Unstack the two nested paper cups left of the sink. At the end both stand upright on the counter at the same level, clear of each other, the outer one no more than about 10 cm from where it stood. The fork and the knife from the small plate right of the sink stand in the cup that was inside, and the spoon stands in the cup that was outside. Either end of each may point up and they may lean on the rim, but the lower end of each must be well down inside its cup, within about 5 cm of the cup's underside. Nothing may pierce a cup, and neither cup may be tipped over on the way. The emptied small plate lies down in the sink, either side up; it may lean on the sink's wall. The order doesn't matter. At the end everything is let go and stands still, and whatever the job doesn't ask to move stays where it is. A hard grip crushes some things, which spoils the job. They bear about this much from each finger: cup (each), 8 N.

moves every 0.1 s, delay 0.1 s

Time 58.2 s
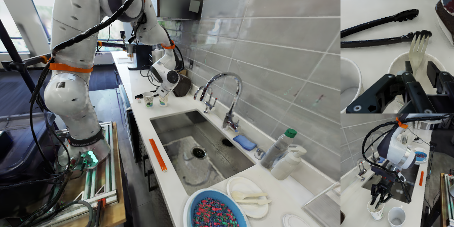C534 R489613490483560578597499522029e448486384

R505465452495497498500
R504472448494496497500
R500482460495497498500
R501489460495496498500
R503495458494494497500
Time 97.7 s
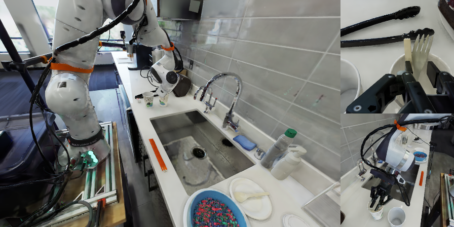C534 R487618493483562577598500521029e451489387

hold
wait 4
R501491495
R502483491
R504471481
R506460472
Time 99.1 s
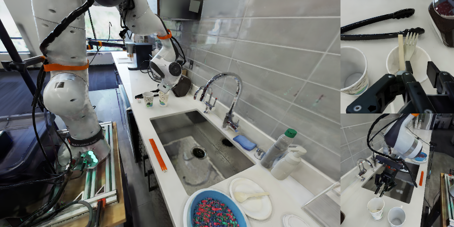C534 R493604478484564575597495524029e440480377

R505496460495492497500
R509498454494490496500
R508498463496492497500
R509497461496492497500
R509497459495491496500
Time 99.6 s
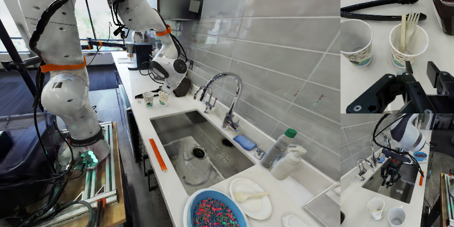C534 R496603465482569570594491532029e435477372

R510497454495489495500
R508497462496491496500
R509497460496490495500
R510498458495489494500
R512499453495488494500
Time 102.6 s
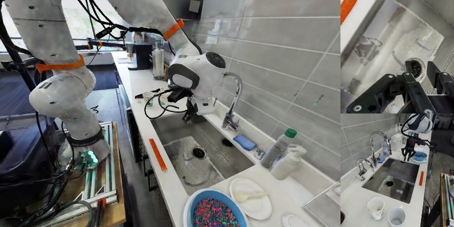C534 R525605382490594534551476582029e433475358

R532516460494490495500
R535517458493489494500
R538518454492488493500
R532516462493490495500
R534517461493490495500
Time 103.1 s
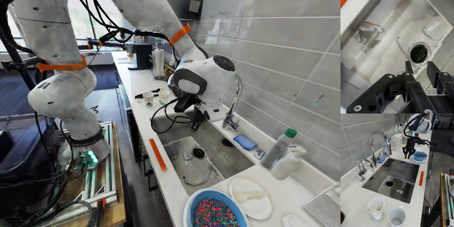C534 R533608370495596528541477588029e438476357

R536517459493490495500
R540518455492489494500
R535517462493490495500
R536518461493490495500
R539519460493489494500
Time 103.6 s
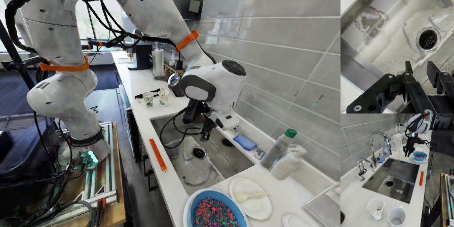C534 R542610359500597522532479592029e444479355

R542520457492488494500
R536519463493490495500
R537520462493490495500
R539520461493489495500
R543520457492488494500
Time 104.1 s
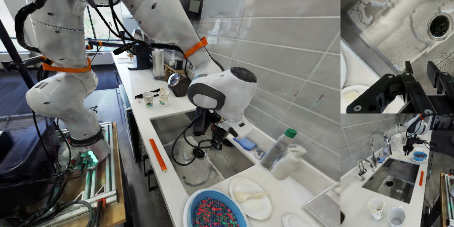C534 R552613349506598517521482596029e451482354

R537519463493490495500
R537520461493490495500
R539521460492489495500
R542521456492488494500
R536519463493490495500
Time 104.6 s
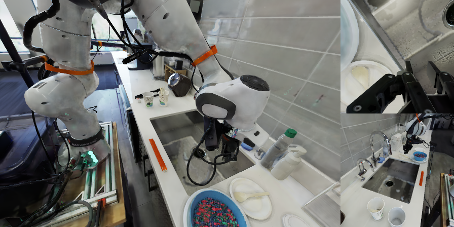C534 R563616338513598513511486598029e458486351

R537521462493490495500
R539521462492489495500
R539521462492489495500
R539521463493489495500
R537521465493489495500
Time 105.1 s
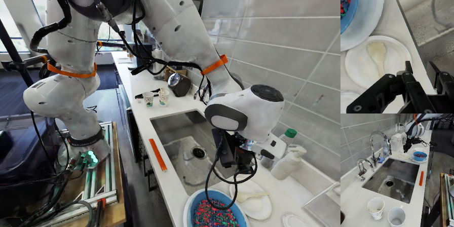C534 R573619327518598508501492600029e465492348

R534520468494490495500
R527518475495492497500
R524517479496493497500
R522515481496494498500
R521514482496494498500
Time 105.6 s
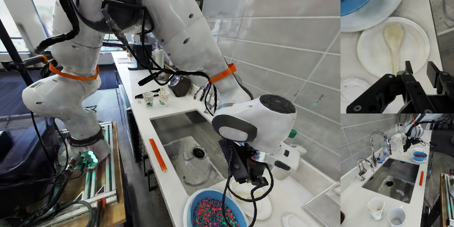C534 R580622320522597506494495600029e469496345

R519514482496494498500
R518514483496494498500
R517515483496494498500
R516515484496495498500
R516515484496495498500
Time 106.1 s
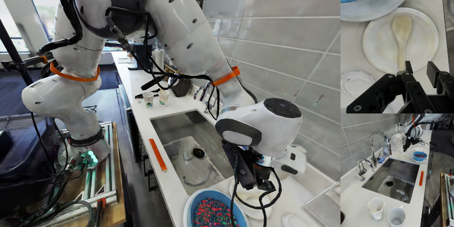C534 R583622318525597505491497600029e471498344

R514514486497495499500
R512513488497496499500
R511513489497496500500
R510512490497496500500
R509512491497496500500
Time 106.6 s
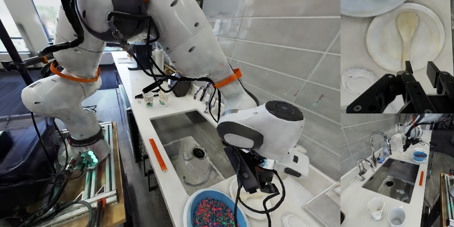C534 R584623316526597505490498600029e472500343

R508512491497497500500
R507511492498497500500
R506509494
R504505497
R502500499
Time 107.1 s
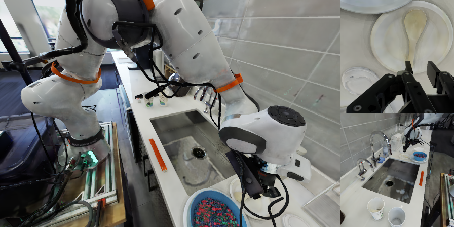C534 R586626314525597503487500599029e474502342

R501498501
R499497502
R498497501
R497498501
R497498501
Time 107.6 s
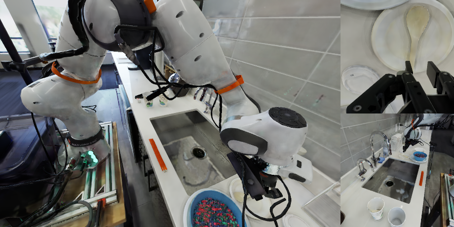C534 R587626314526597503487500599029e474503342

R497498501
R497498501
R497498501
R497498501
R497498501
R497498501
R497499501
R496500501
R496500501
R497500501
hold
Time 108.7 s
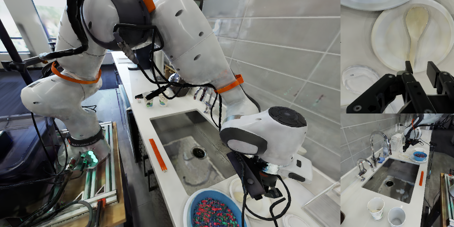C534 R587626314526597503487500599029e474503342

hold
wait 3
R502509499
R504518499500501500500
R506527499
R509533498
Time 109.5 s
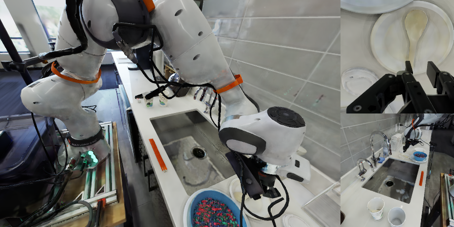C534 R585627314524597503487500599029e475503342

R511533497500502499500
R513531498
R515526498
R516521498500502497500
R516518498500502497500
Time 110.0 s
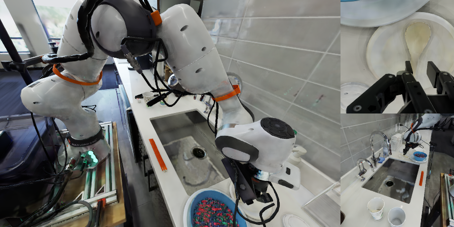C534 R584636314523597503487500599029e477507341

R516515498500502497500
R514515498
R512515499
R511516499
R510514499
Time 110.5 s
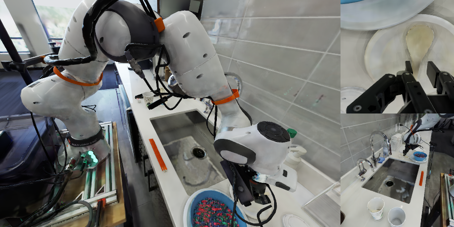C534 R584639314524597502487501599029e478508341

R511512499
R511509499
R511508499
R511507499
R511507499
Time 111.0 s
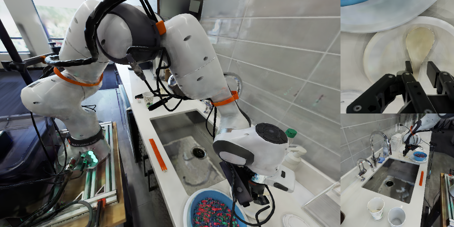C534 R584640314524597502487501599029e479510341

R510507499
R509506498
R506504498
R504501498
R502499499
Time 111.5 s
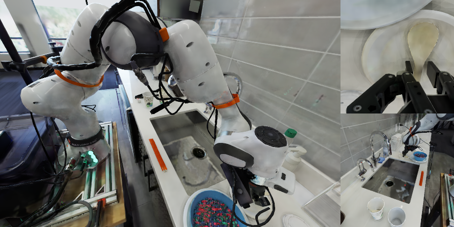C534 R587643314526597502489501599029e480512340

R500498500
R499498501
R498499502
R497499501
R497499501
R497499501
R497499501
R497499501
R497499501
R497499501
R497499501
R497499501
R497499501
R497499500
R498499500
R498498500
R499498500
R499498500500499500470
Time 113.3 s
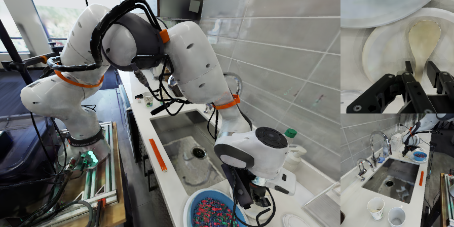C534 R587642314526597502489500599029e480512340

R499498500500499500470
R499499500500499501473
R499500500500499501484
R500500500500499500487
R500501499500500500487
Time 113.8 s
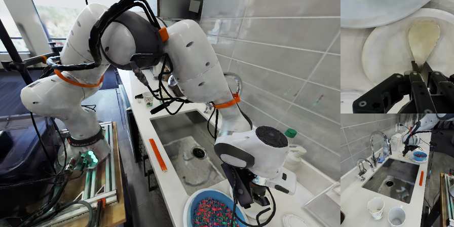C534 R587642314525597503489500599012e480511340

R500501499500500500487
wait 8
R501491500
R500482501
R495468506501501501490
R488457512502502502490
R478458521503505504490
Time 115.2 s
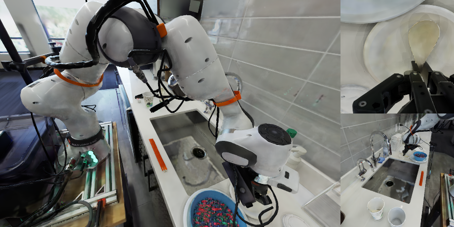C534 R587637315525597504488499599012e478508341

R469464529504508506490
R463472535504510508490
R470482526502509506490
R469485525502509506490
R468486525502510506490
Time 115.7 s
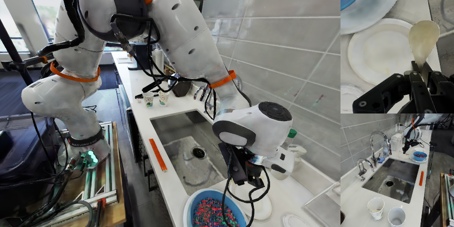C534 R578627325519598508495493600012e470498345

R464484528503511507490
R472485523502509505490
R471483525502509505490
R469482526503510506490
R466482529503511507490
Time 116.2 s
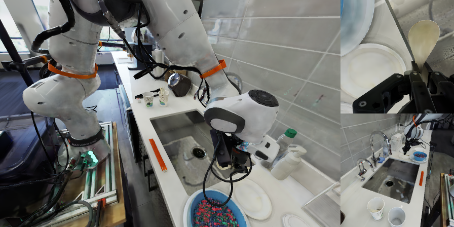C534 R567623335512599511505488599012e464491349

R473484523502509505490
R473483524502509505490
R471483526503510505490
R468482529503511506490
R475484523502509505490
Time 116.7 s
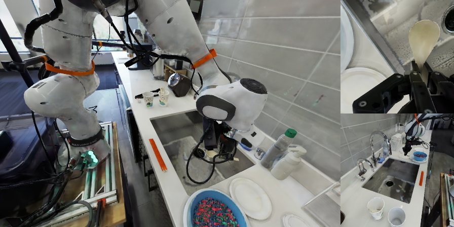C534 R557618345506599514514485598012e457486352

R474483525503509505490
R473483527503510505490
R470482531504511506490
R477484525503510504490
R477483528503510504490
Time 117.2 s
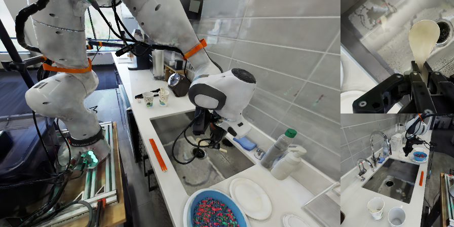C534 R546614355500598518523482596012e449481354

R475483531504511505490
R472482535505512506490
R479485528503510504490
R479484529503510504490
R478484532504510505490
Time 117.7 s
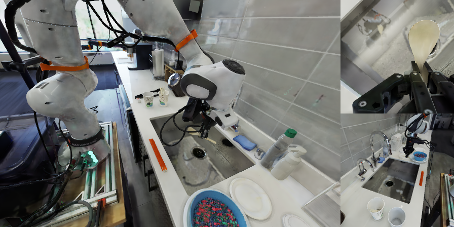C534 R537609365495597523533480592012e442478356

R475483537504511506490
R481485529503510504490
R481485531503510504490
R480484533504511505490
R477483538504512506490
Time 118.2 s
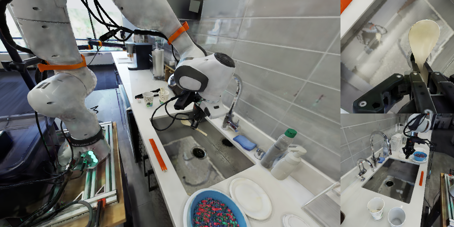C534 R528605377490595528542478588012e435475357

R483486530503510505490
R483486532503510505490
R482485534504511505490
R480485539504512506490
R485487531503510505490
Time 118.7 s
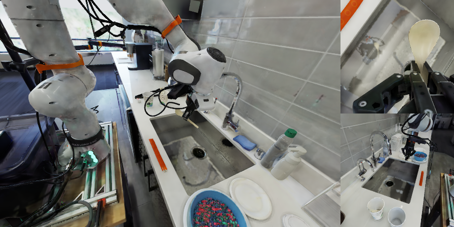C534 R520602389486593534552477582012e429474358

R484486533503510505490
R484486536504511506490
R481485541504512506490
R486487532503510505490
R485487533503510505490
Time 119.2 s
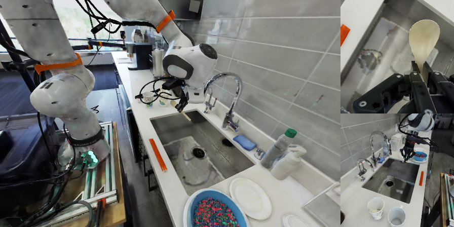C534 R513598402483590540560477576012e424473359

R483487535504510506490
R481487540504511507490
R485489532503510505490
R484489533503510505490
R483489535503511506490
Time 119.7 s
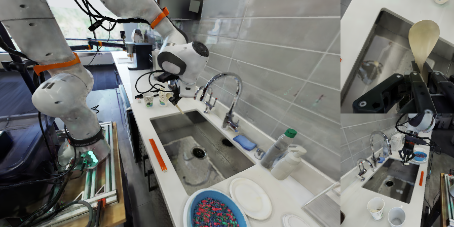C534 R506595414481587546568478570012e420472360

R480489540504512507490
R485490532503510505490
R483491533503510505490
R483492534503511506490
R480492539504512507490
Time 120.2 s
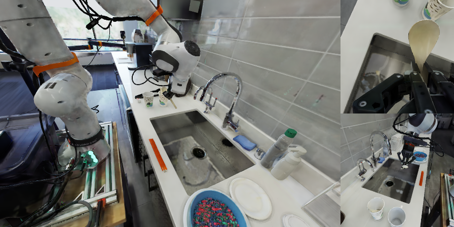C534 R498593427478583552575480563012e417472361

R486494531502510505490
R485495532502511504490
R484495534502512505490
R480495539503513506490
R485496530502511504490
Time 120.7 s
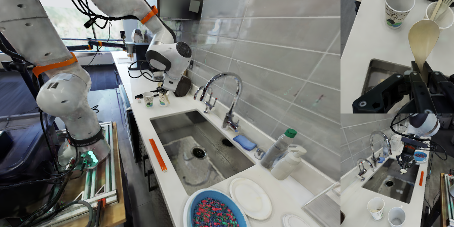C534 R489592439477578558582484555012e414472361

R484497531502511504490
R483497532502511505490
R479497537503512506490
R484497530502510505490
R483497531502511505490
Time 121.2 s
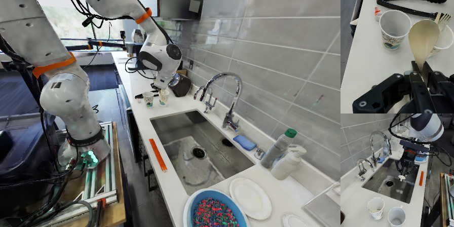C534 R480592451477574563587487547012e412472362

R483497533503512506490
R479497538503512507490
R484498530502510505490
R483499532502510506490
R482499534502511506490
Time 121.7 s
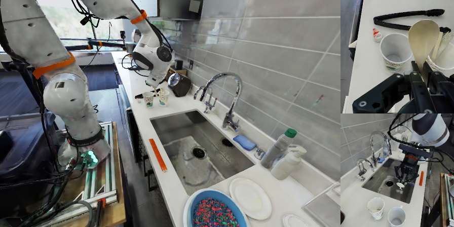C534 R471591462478569569592490539012e410472363

R482499535502511507490
R482501535502510507490
R484502533502509507490
R487503531502509507490
R494503525501507506490
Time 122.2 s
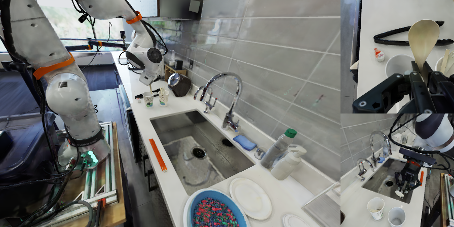C534 R463591472481565574595494530012e409472364

R497502523500507505490
R499501523500506504490
R499500524501506504490
R498500523501505504490
R499500521500505504490
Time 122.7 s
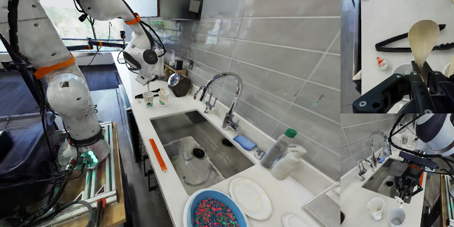C534 R459591476481563575596497526012e410472365

R500501520500505503490
R501500520500505503490
R500500521501505504490
R501500519500504503490
R503501516500503503490
